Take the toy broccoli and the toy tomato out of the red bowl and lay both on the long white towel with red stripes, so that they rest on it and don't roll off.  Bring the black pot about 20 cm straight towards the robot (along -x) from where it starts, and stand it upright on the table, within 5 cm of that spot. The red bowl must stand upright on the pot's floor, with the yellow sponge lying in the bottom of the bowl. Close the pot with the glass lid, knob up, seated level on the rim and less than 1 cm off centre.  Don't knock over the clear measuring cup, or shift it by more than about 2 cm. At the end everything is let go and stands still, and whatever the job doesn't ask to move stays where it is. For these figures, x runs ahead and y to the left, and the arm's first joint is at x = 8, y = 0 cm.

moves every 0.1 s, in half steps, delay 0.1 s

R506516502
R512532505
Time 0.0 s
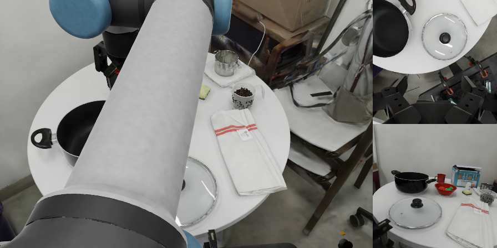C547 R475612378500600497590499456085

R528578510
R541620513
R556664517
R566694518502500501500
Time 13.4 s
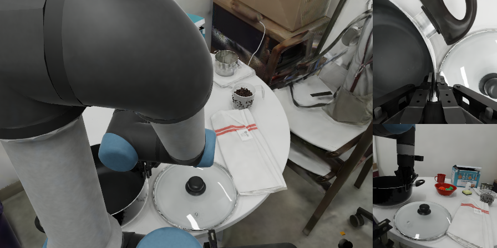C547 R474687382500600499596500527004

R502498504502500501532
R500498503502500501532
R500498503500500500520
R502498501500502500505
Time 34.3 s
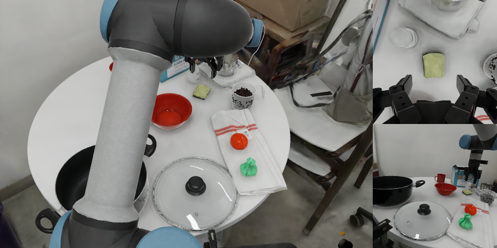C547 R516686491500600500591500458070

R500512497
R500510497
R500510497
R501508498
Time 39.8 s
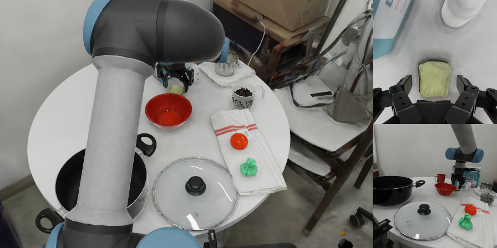C547 R491704491500600500593500464070

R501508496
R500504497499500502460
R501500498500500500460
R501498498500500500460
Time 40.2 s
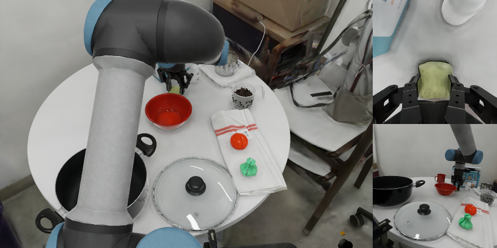C547 R491705491500600500593500464039

R502496501500500500460
R502496501500500500460
R502496501
R502496501
R500496503
R500496503
R500496503
R500496503
R500480503
R499464502
R500418500
R500378497
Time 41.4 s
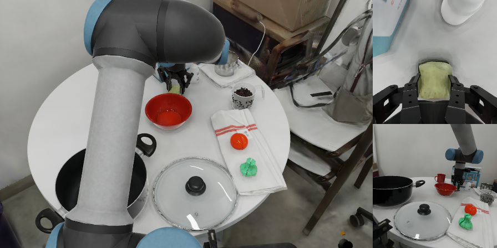C547 R491704491500600500593500464039

R494352464
R489338429
R481370375
R474404333
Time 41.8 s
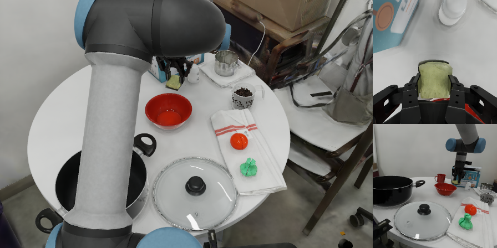C547 R491688487500600500593500464039

R473462316500498500490
R473508314
R479538353
R484554391
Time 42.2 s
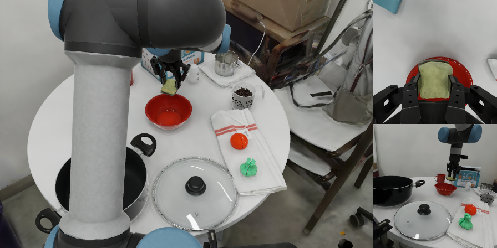C547 R488681467500600500594500465039

R489548431
R493540461
R497526479
R499516489
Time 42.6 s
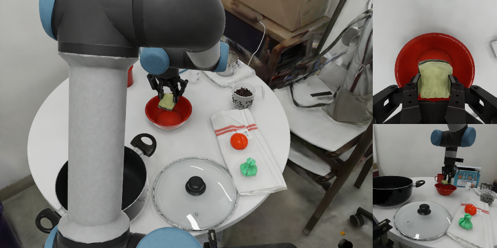C547 R486686457500600500594500465039

R498510493
R499508494
R498508496
R500506497
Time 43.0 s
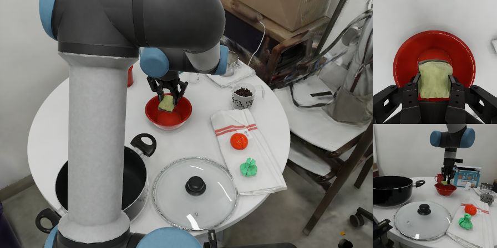C547 R486687457500600500594500465039

R498504499
hold
hold
hold
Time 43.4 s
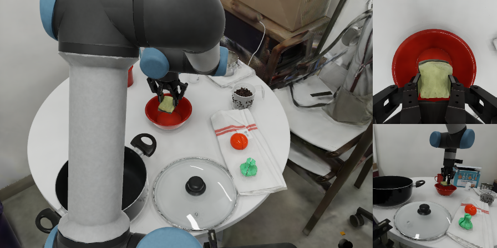C547 R486688456500600500594500465039

R500510500
R500524503
R500548503
R500570503
R500574500
R500574500
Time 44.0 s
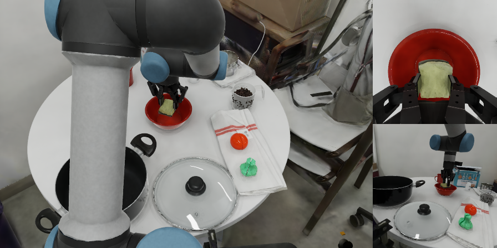C547 R486693457500600500594500465039

R500560500
R500550500
R500532500
R500520500
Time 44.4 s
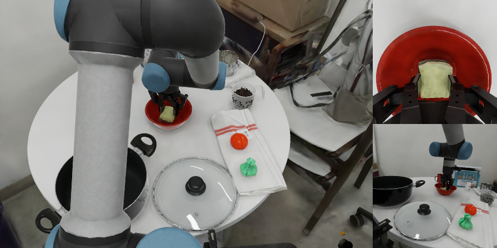C547 R486701457500600500594500465039

R500510500500500500527
R500504500500500500528
R500502500500500500528
R500500500500500500528
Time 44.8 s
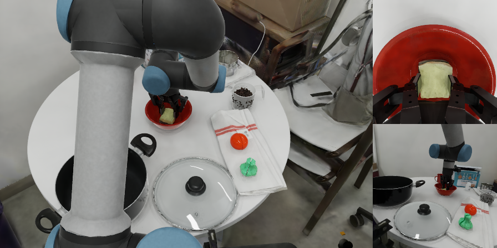C547 R486703457500600500594500465042

R500500500500500500522
R500500500500500500507
hold
hold
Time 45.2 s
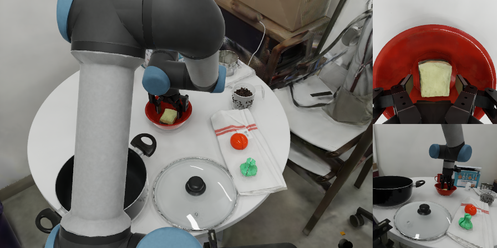C547 R486703457500600500594500465067

R500484500
R500468500
R493426502496500489500
R485388506492498478500
R449362520488498461471
R415348534481498448471
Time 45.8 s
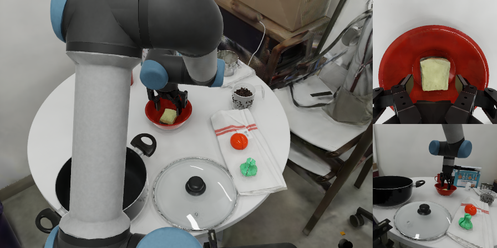C547 R485697456504600498594496465066

R385384545480498442471
R363422553480498442490
R382470545486498452485
R407508534489498463500
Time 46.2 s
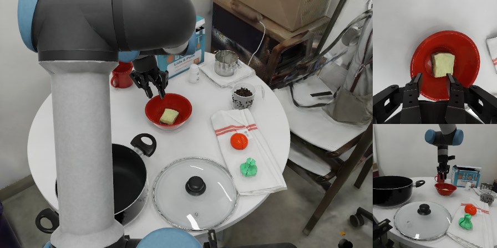C547 R474683461525596489590473467037

R438522521494498476500
R463526513497500485500
R481518507499500492500
R489510504
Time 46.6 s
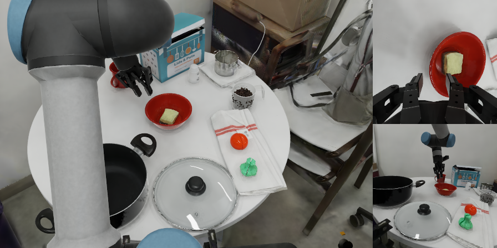C547 R465685464537592486587461469037

R495504503
R496500502
hold
hold
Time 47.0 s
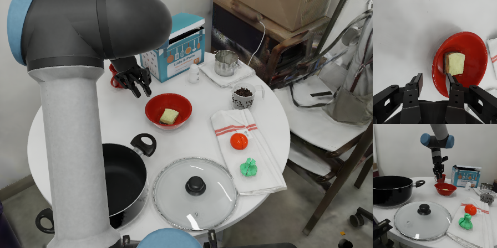C547 R464686464538591486586459469037

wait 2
R504512498
R508524496
R518546494
R526566490
R530570489
R530568489
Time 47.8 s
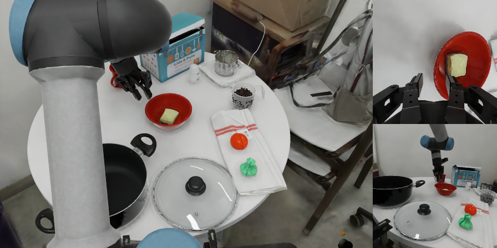C547 R465690464538591487586459469037

R526558490
R523546491
R518532494
R514522496
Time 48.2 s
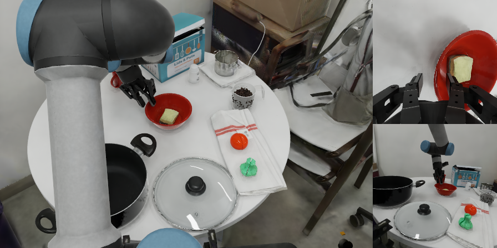C547 R468697463538591487586459469037

R511512496497500500462
R508508496497500500462
R505504497497500500462
R505504497
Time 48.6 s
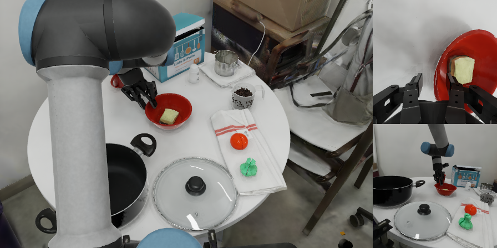C547 R469699463538591486586459469030

R504502498500500500476
R503500500500500500492
R503500500500500500494
R501500498500500500494
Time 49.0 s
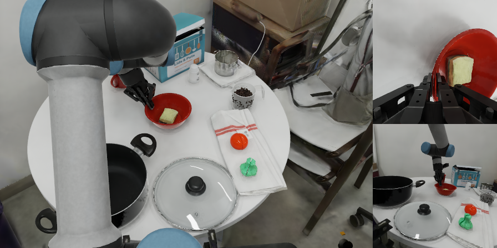C547 R469699463538591486586459469006

R500500500500500500494
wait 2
R498484499
R498466499
R495420491502500501494
R491376482502500504494
R477344447505500507494
R462328414505500509494
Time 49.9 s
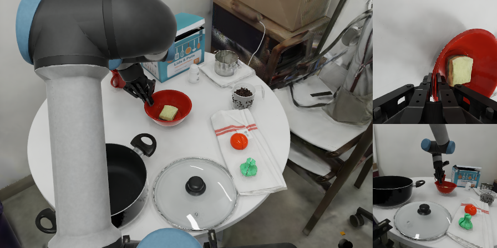C547 R469692462538591486586459469006

R444334376505500512494
R432344347507500514494
R422364324506500515494
R415380311507500516494
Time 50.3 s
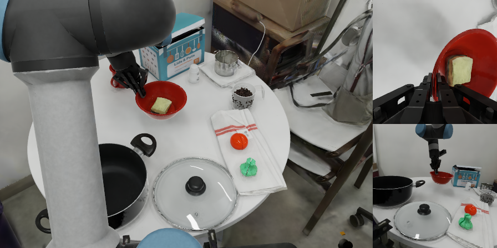C547 R464673449534593487588464469006

R412398300507500516494
R409410293507500516494
R408426289507500516494
R407438283507500516494
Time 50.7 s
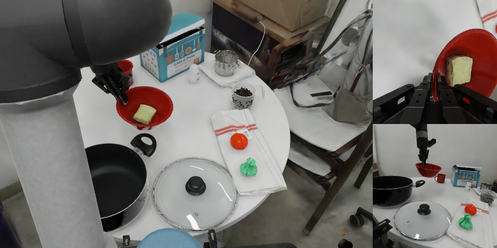C547 R454660426527596489590471468006

R407456280507500516494
R405470279507500516494
R414498296507500514494
R422520316505500512494
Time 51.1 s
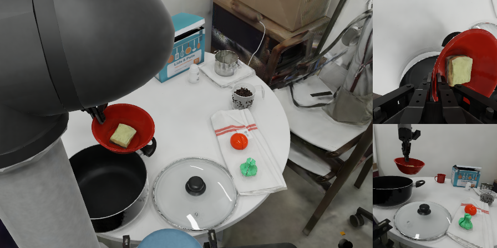C547 R443655400521597492592477467006

R442532363504500508494
R458538403503500505494
R474534440
R484530466
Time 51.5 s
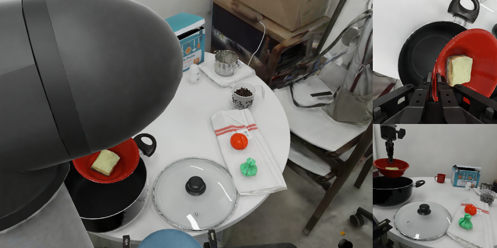C547 R436658382517598493592481467006

R490520481
R493512489
R495506493
R495502496
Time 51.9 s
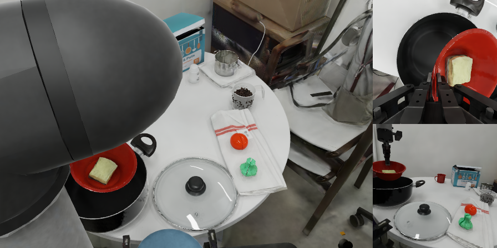C547 R434661379517598494592482467006

hold
hold
hold
hold
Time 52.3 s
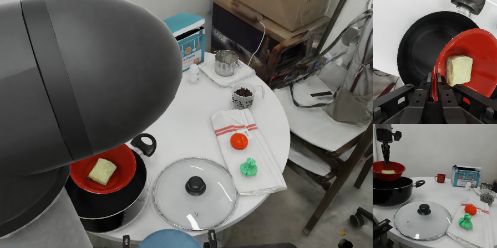C547 R434661379517598494593482467006

R501510506
R501524508
R500560513
R500592516
R501622514
